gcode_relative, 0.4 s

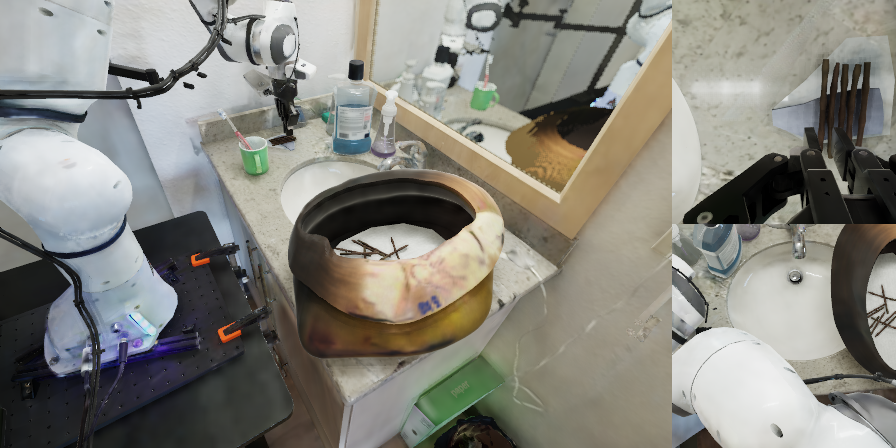R 517 391 49, -1 -1 -100, 4 100 -1, 16. Camera 128 -498 565, 40 60 -69, 85 -52 3

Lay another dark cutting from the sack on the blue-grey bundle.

G91 G1 X-1.6 Y-54.2 Z25.9 A0.2 B-0.5 C0.7 S15.8
